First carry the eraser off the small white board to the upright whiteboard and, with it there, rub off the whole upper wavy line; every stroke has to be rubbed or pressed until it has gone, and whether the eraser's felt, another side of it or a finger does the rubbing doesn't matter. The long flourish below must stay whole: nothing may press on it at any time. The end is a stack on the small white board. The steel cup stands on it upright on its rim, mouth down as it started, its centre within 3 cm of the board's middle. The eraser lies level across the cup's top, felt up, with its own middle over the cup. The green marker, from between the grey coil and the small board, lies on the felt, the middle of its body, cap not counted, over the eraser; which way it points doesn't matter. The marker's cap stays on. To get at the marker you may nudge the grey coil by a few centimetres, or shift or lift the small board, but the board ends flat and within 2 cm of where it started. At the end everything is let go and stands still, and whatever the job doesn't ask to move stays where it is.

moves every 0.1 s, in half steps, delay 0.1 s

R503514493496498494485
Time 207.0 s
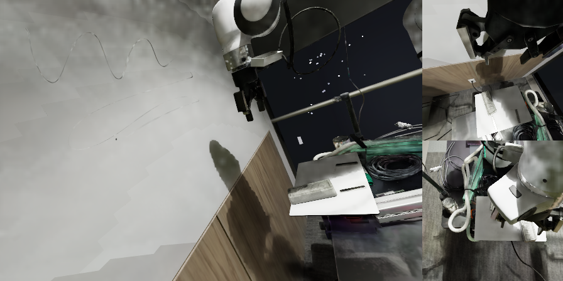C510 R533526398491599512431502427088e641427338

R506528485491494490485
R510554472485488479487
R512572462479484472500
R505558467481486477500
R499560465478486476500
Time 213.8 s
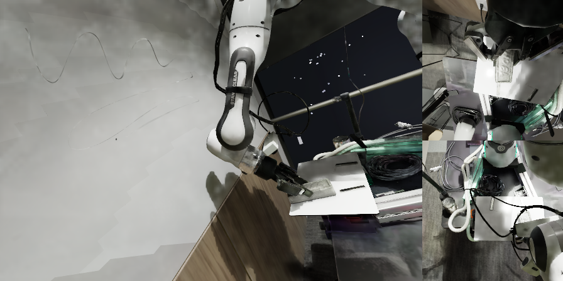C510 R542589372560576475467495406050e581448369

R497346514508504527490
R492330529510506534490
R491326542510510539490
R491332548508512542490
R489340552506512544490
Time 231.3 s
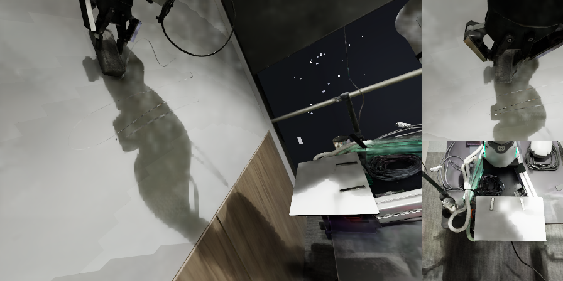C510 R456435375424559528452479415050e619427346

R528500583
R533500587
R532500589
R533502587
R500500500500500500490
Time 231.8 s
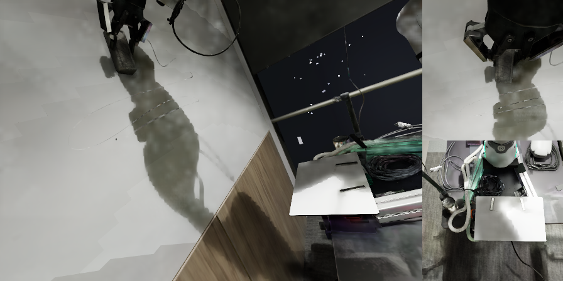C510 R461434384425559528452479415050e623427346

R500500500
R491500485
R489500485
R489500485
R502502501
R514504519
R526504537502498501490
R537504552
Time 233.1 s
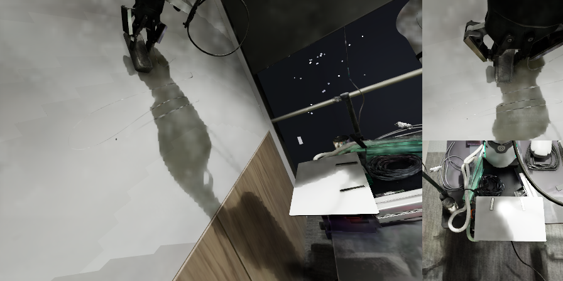C510 R469435398424559529451479415050e628426346

R500500500
R486500477
R485500474
R487500475
R487502479
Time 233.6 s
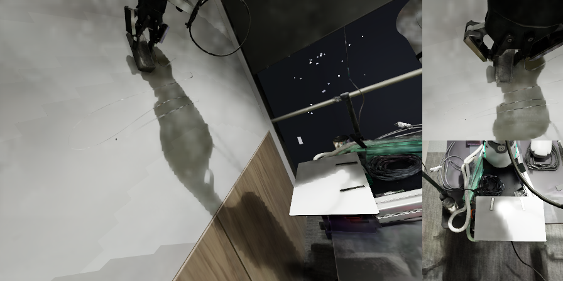C510 R471434399424559529451479416050e629426346

R488502482
R490502483
R490502483
R489502485
R492502492
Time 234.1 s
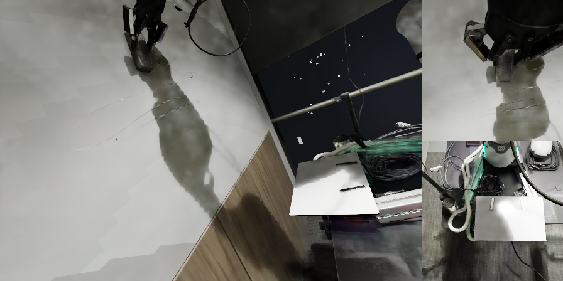C510 R470434397424558529451479415050e629426346

R494500500
R496498505
R498496506
R498496504
R497494501
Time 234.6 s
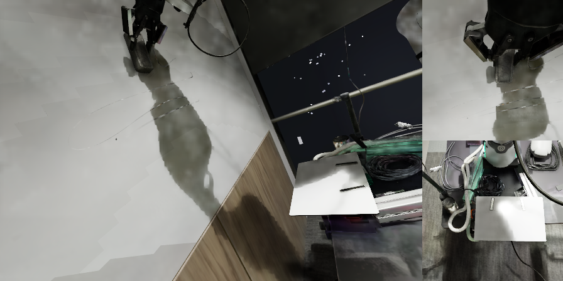C510 R469435397425559529451479415050e628426346

R498494499
R498496499
hold
hold
hold
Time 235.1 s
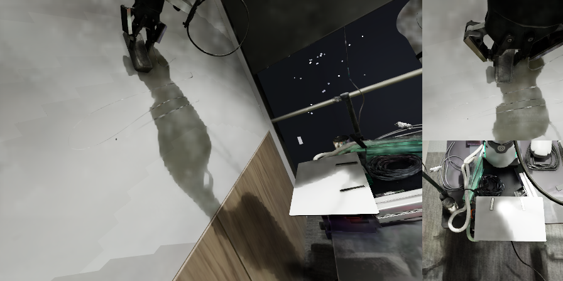C510 R469434397424558529451479415050e628426346

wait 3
R512502503
R521502507
R527502509501498498490
R528502510
R533504509
R536506506
R539508505
R542510502499494497490
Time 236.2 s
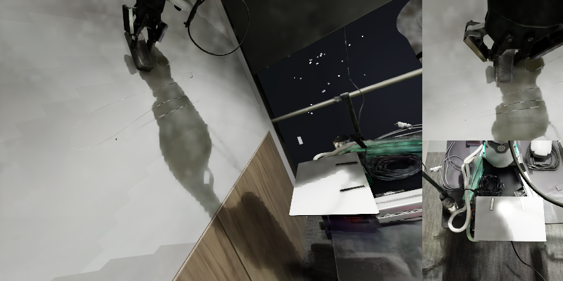C510 R470434399424558530450480416050e629426346

R543512500497494497490
R538512496496494498490
R532512491
R527514487
R525514487
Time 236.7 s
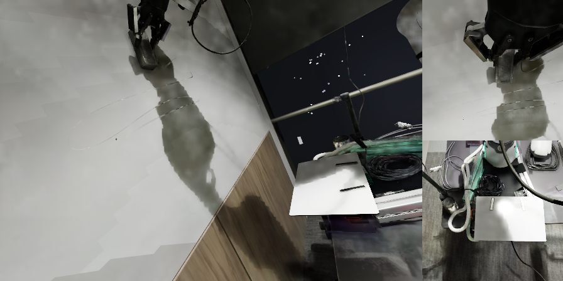C510 R473433401425558530451480415050e630426345

R522514488
R522512488
R520510489
R515506491
R509502495
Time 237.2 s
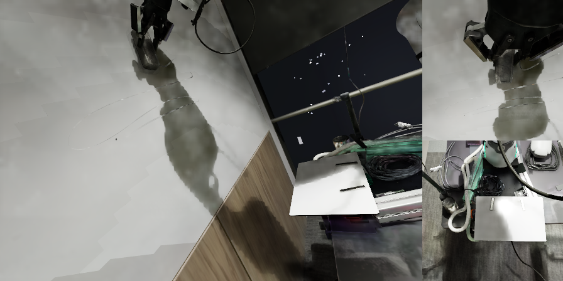C510 R475435400424559528452479415050e632426345

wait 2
R493500501
R493498501
R493498501
R492498503
R492498503
R492498503
R493498501
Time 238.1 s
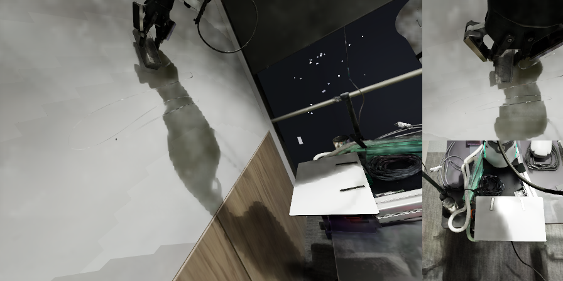C510 R477435399424559527453479414050e634426344

R495498502
R495498502
R496498500
R497496501
R497496501
R497496501
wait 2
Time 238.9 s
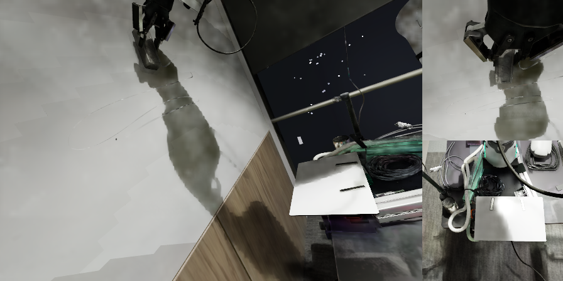C510 R476435399424559527453479414050e634426344

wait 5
Re501500498
Re500500500
R500500500e500500500
Re500500500
hold
hold
hold
hold
R500500515
R503500529
R503500545
R506500554
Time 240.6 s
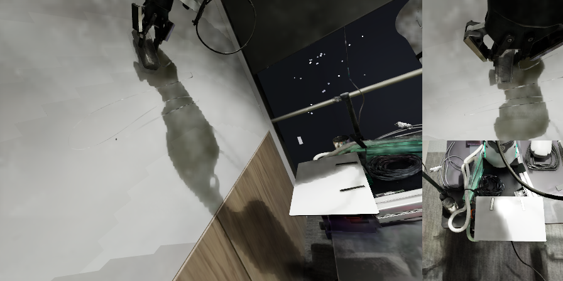C510 R476435401424559528452479415050e633426345

R506500552
R507500546
R507500540
R509500536
R511498535
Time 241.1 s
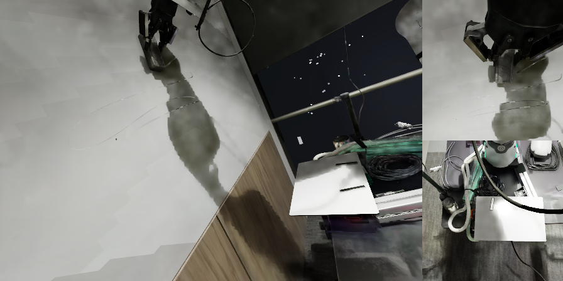C510 R477435409425559528452479415050e631426347

R512498540
R513498542
R513498547
R515498547
R516496550
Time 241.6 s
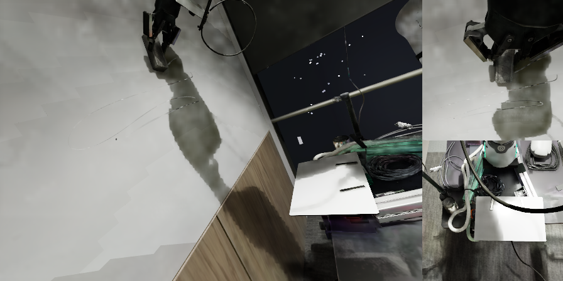C510 R479435413425560527453479415050e632426347

R517496553
R517496553
R518496551
R518496551
R520498551
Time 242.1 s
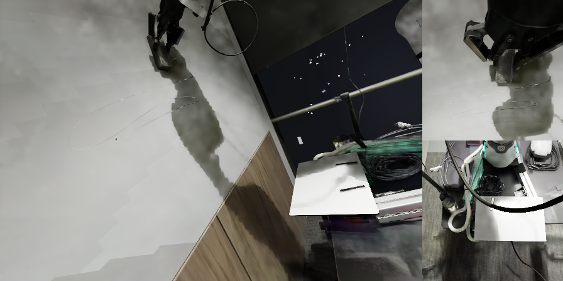C510 R482435418425561527452479415050e632426348

R520498551
R520498551
R522498552
R524496553
R525494554
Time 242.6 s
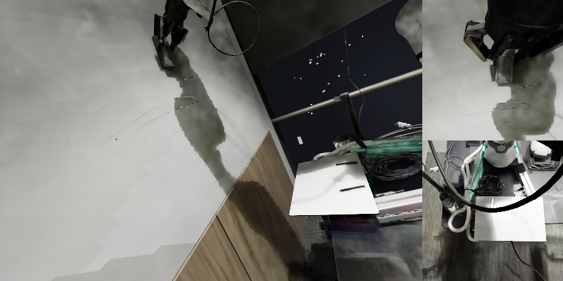C510 R485435423425561527453479415050e633426348

R528492553
R529488551
R530486549
R531484545
R540484534
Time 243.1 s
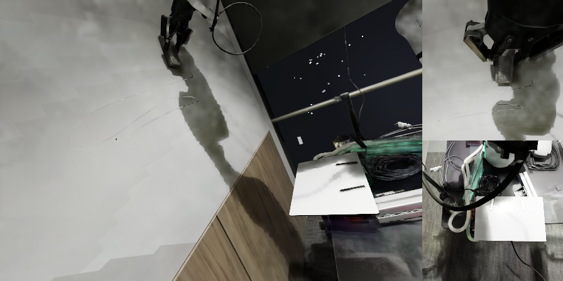C510 R490434430425560528452480415050e634426349

R548486520
R562478491507500505490
R577470467513498505490
R567480463513498505490
R575472444526500506490
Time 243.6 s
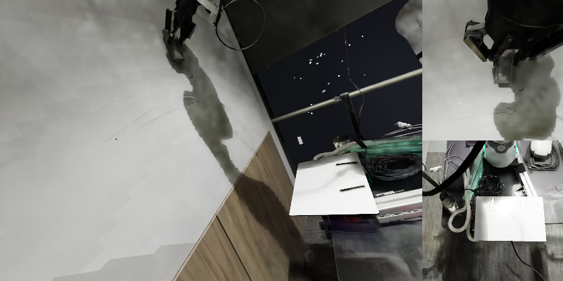C510 R496429432424558529452481414050e638427348

R577462434537502509490
R574462431541502510490
R572466430539504510490
R560486453525504508490
R545502475515504506490
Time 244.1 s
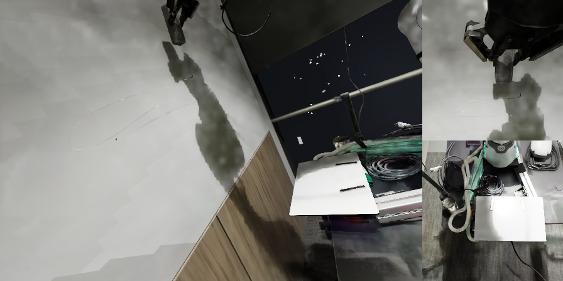C510 R505419422421547539454497411050e650428339

R531514493507504503490
R520516504506504502490
R516514504504504502490
R516512504503504503490
R514510502
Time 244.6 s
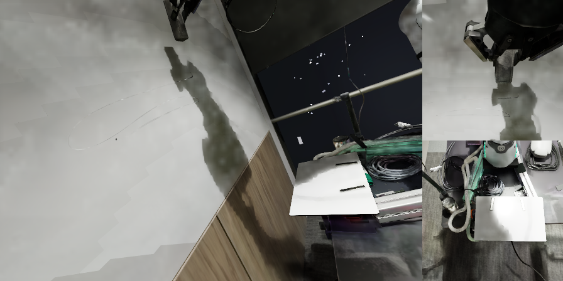C510 R508419420421545541454500411050e654430336

R512506498
R509502495
R504500495
hold
hold
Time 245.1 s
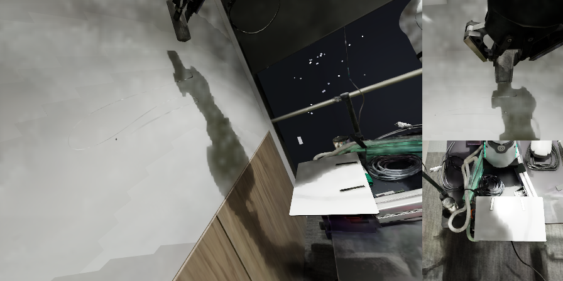C510 R510420419421544542453500412050e656431335

R497498503
R496498505
R497498503
R497498503
R497498503
R497498503
R497498503
R495510487499494497490
R495522470498488495490
R494534452497482492490
R496542442498478490490
R502542442496476490490
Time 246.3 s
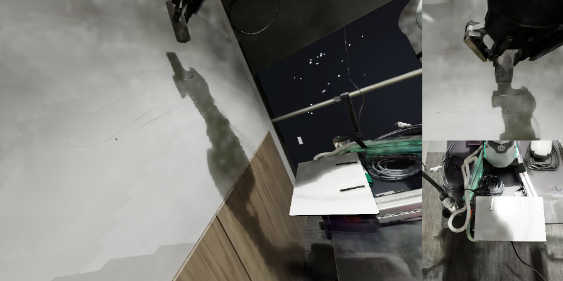C510 R508422417420545540455500411050e656431335

R509538447495478491490
R513526458496482494490
R513522462495484496490
R513522464495484496490
R511522463495484496490
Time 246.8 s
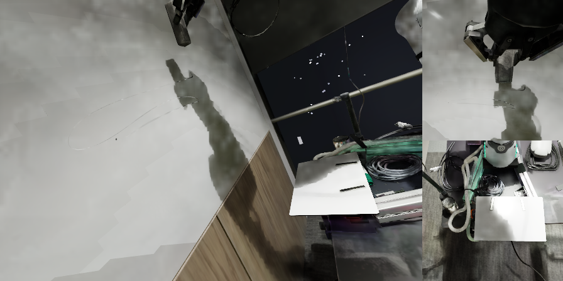C510 R508427411420548534461502408050e659431337

R511522463495484496490
R511522463495484496490
R511520463495484496490
R511518468494486498490
R511514474496488498490
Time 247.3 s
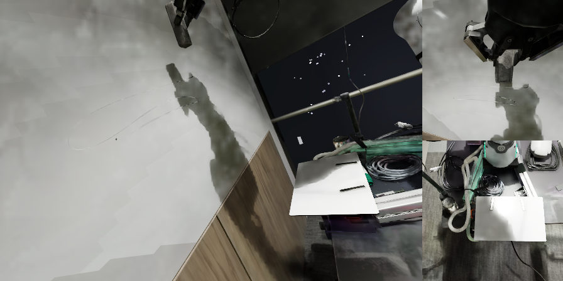C510 R507429408419550531465502406050e660432337

R511512479496490498490
R510510480496490498490
R510508480496490498490
R510508480496490498490
R511506485496492498490
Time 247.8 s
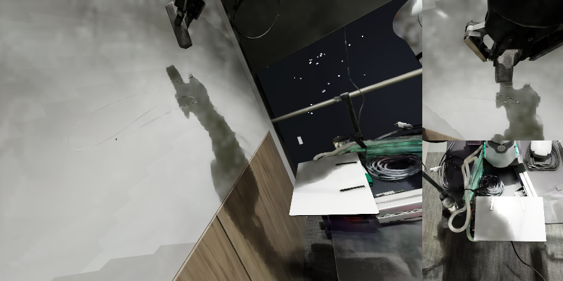C510 R508430407419551528468501405050e661432338

R509504489
R505502493
hold
hold
hold
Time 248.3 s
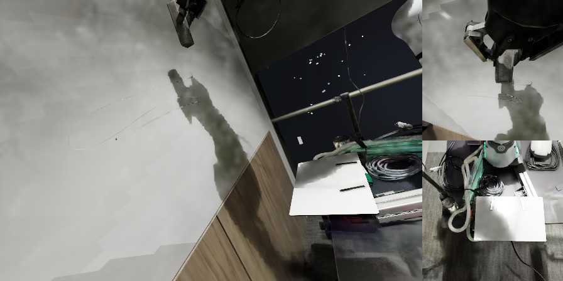C510 R509431405418552525471500404050e663433338

R497500503
R497498503
R497498503
R497498503
R497498503
R497498503
R497498503
R501514498500496500490
R506530492500492500490
R512558481501484498490
R518578473501476498490
R522570472502478501490
R527572466501476503490
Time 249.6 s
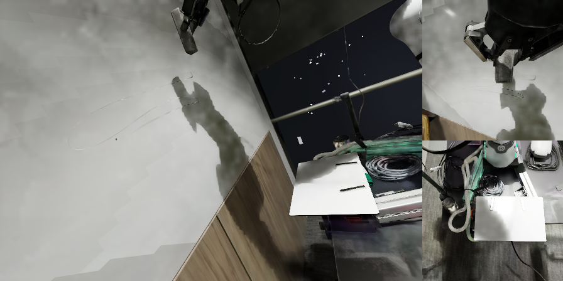C510 R509439403418554519478500403050e665433341

R530574463501474503490
R533582457501472503490
R526560468500480504490
R527562466500478504490
R528566464502476505490
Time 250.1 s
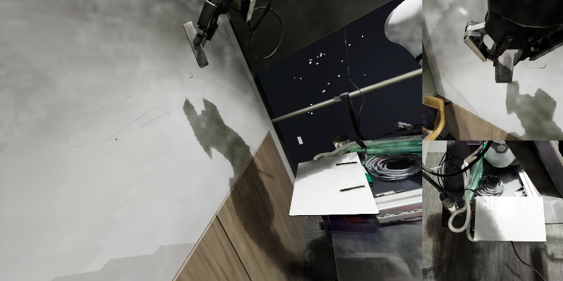C510 R513453398418556506492500400050e672437347

R529578460503474503490
R524560469500480504490
R525562467500478504490
R525564465500476504490
R527576461500474504490
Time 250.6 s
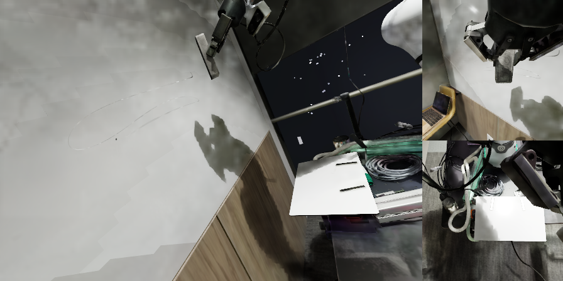C510 R516466394418558495506501400050e678440353

R522556468500480504490
R525558467500478504490
R525562465500476504490
R527574461498474504490
R523556466498478504490
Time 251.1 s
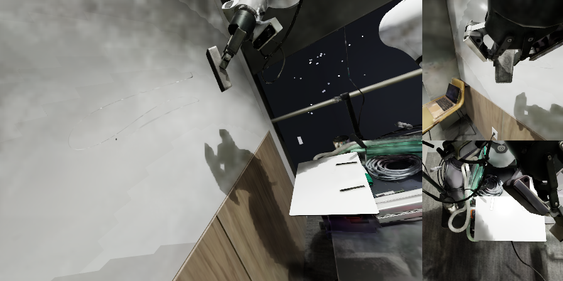C510 R520480389421559484520501402050e682444360

R524558462498478504490
R525562461498476504490
R528574458499472502490
R523556466499478502490
R523558464499476502490
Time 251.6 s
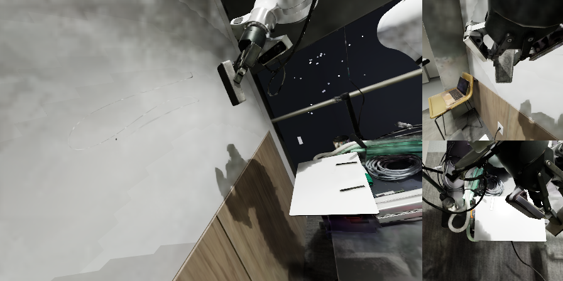C510 R523493384424560473534500406050e684448366

R523562464499474502490
R527574461499472502490
R522556468499478502490
R522558468499478502490
R523562466501476503490
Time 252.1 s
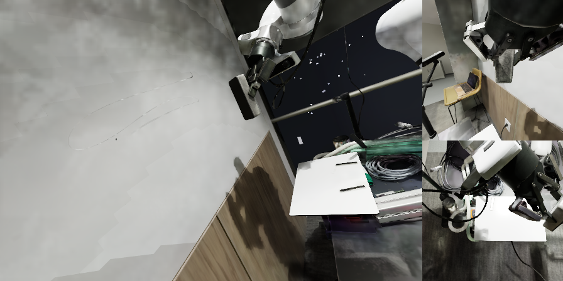C510 R527506379430560462547499412050e685450372

R526576463502472501490
R521558470502478501490
R521560470502476501490
R521564470502476501490
R524578469503472499490
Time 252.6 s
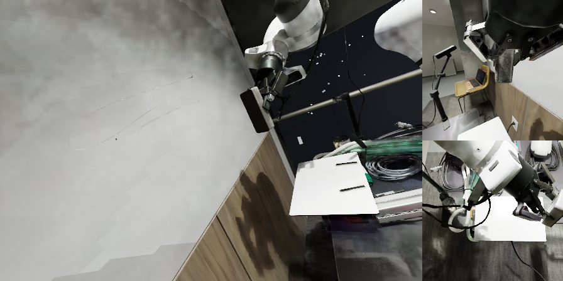C510 R530519374436560452559498419050e684452378

R519562475503478499490
R519568475503478497490
R519576475505476498490
R524590473506472496490
R519572480505478498490
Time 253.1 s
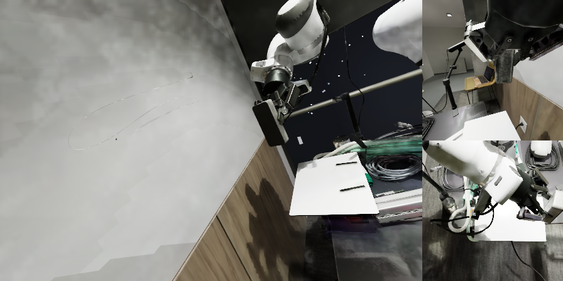C510 R534531369444560443570497428050e681454384

R517574481506478496490
R518580482506478496490e452486532
R522592479506474496490
R517574485506480496490
R514576488506482496490
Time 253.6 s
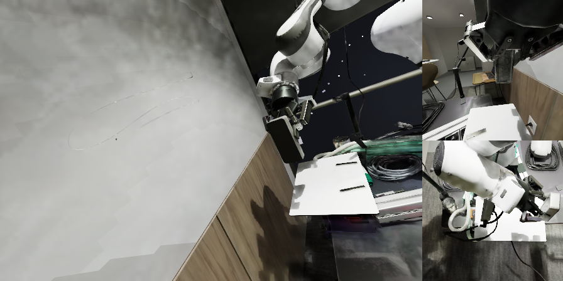C510 R538544364453560436579496439050e674453391

R512580492506482496490
R511594494506482496490
R504574500507486499490
R500576506509490499490
R498574510509494499490
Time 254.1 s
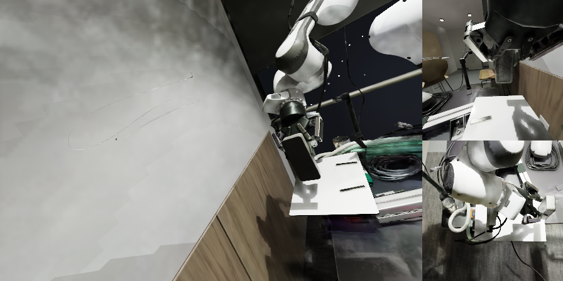C510 R541558360461560431585494447050e664453398

R497578512509496499490
R498572510507496499490
R496554509506496500490
R495544511506498500490
R495536513508498501490
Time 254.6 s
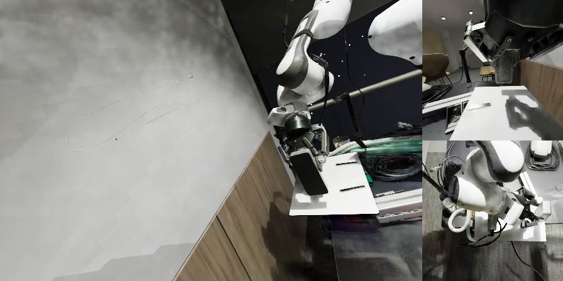C510 R541569359463561430586494449050e656455404

R494534510506498500490
R494530510506498500490
R492528510506498502490
R492526510506500502490
R492526508
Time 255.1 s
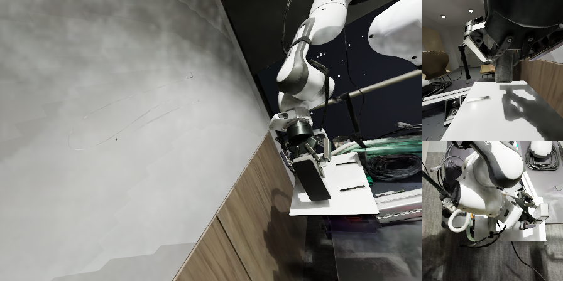C510 R541575360463562431586494449050e653456406

R493522506
R491516505
R490508504
R487504505
R487502505
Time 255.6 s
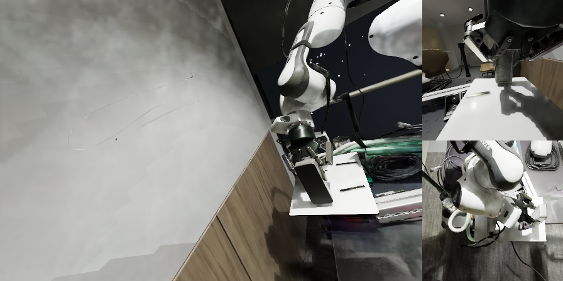C510 R542577360464563431586494449050e651457408

R489502506
R490502502
R491500501
R494498500
R496498498
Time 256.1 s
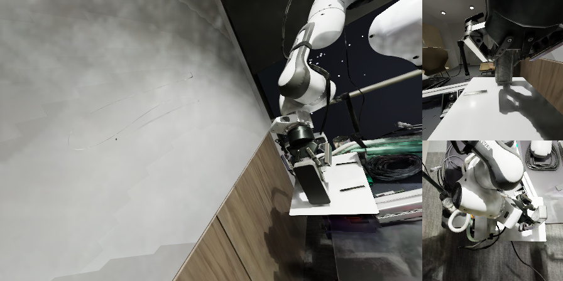C510 R541578361463563432586496449050e651458409

hold
hold
hold
hold
R502506501
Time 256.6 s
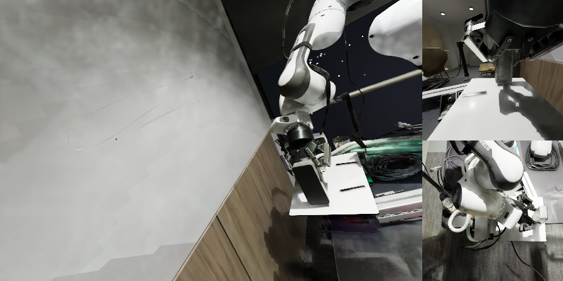C510 R540578361462563432586496449050e651459409

R502510501
R502514501
R500516500
R500512500
R498508499
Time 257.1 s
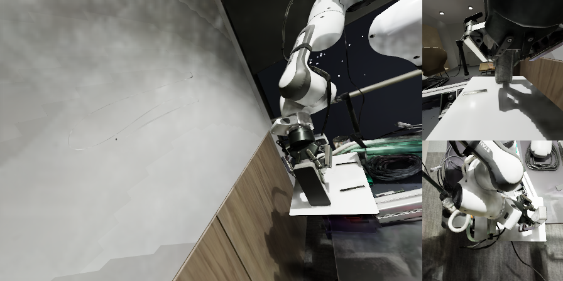C510 R541579361463563432585495448050e651459410

R499506502501498503529
R499504502501498503529
R502504501501498503529
R502504501501498503522
R500502500501498503513
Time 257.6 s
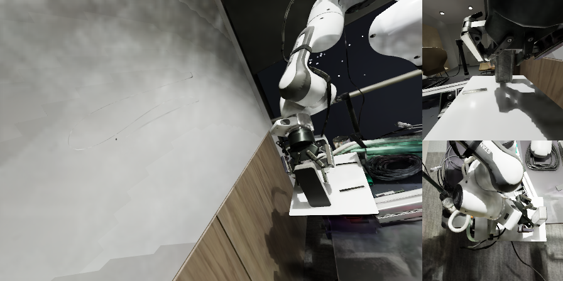C510 R540580361463563432586495448070e650460410

hold
hold
hold
hold
hold
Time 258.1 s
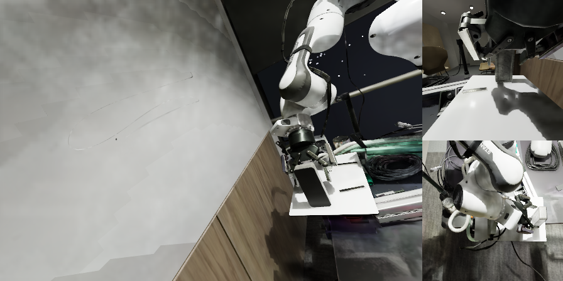C510 R540580361463563432586496449079e650460410

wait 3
R511482520
R522464541
R539458564505502493500
R557458578512504488500
R572470584517504479500
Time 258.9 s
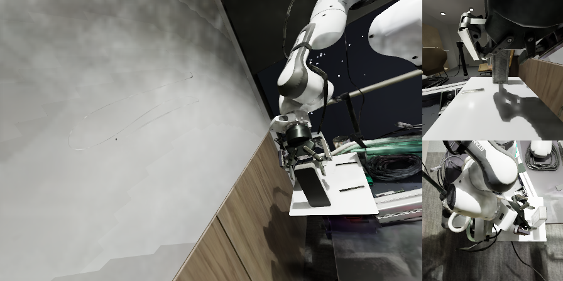C510 R541576366460563433585498448079e654458407

R581486581525504471500
R587500577528506464500
R586508570529506462500
R592514566530506458500
R594518567530508458500
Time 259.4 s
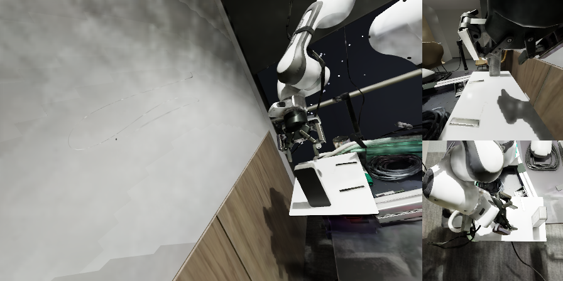C510 R549571383462574444582498443079e660447393

R593520562530508458500
R595522563528508458500
R595522563528510458500
R592522560526510459500
R595522559528512459500
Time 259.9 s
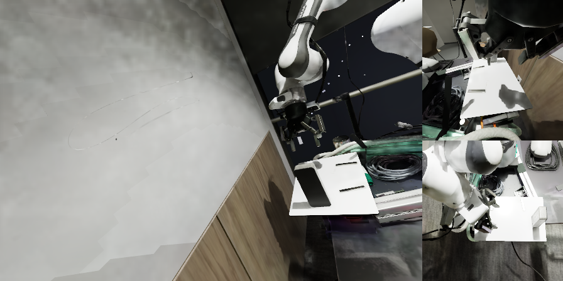C510 R560572398473588461578497437079e656437380

R597524558528512458500
R592524551525512461500
R594528545525514461500
R598532545527516461500
R589530537523514464500
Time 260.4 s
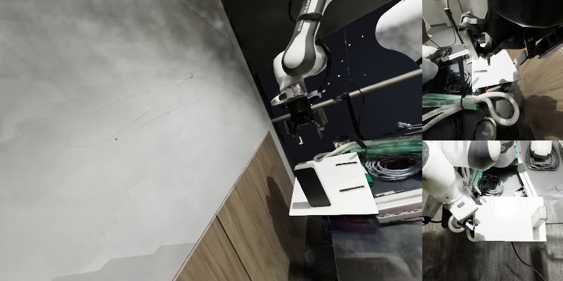C510 R573572412487597479573495432079e651432370

R592534534525514465500
R595538533528516464500
R586538522525516467500
R592542518525516467500
R596544520527516466500
